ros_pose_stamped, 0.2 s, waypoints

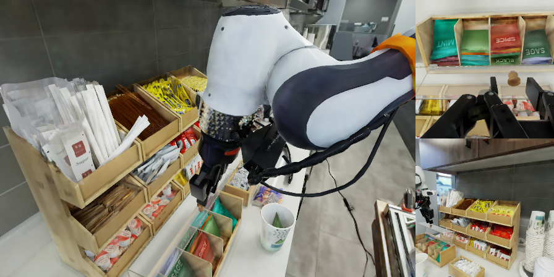R 534 285 238, 18 -4 -98, -1 100 -4, 40. Camera 362 608 571, 42 -77 -48, -87 -49 3
pose: {position: {x: 0.5343, y: 0.2847, z: 0.2383}, orientation: {x: -0.006, y: 0.996, z: -0.021, w: 0.089}}
gripper: {position: 0.0400}

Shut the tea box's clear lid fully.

pose: {position: {x: 0.5362, y: 0.2929, z: 0.2484}, orientation: {x: -0.026, y: 0.996, z: 0.004, w: 0.086}}
gripper: {position: 0.0404}
